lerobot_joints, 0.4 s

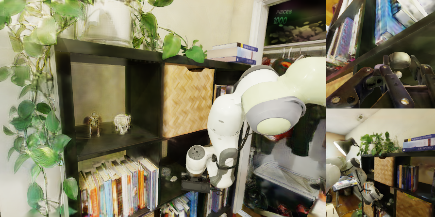R joints 47 80 -39 -103 -17 181 105, 621 30 -687, 38 -44 -81, 74 67 -1, 35. Camera 79 696 -103, 77 -61 -19, -62 -79 3
{"j1.pos": 47.4, "j2.pos": 79.6, "j3.pos": -38.5, "j4.pos": -102.6, "j5.pos": -17.3, "j6.pos": 181.0, "j7.pos": 105.0, "grip.pos": 40}

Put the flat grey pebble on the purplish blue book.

{"j1.pos": 41.7, "j2.pos": 56.8, "j3.pos": -30.1, "j4.pos": -119.4, "j5.pos": -24.1, "j6.pos": 180.1, "j7.pos": 95.9, "grip.pos": 0}
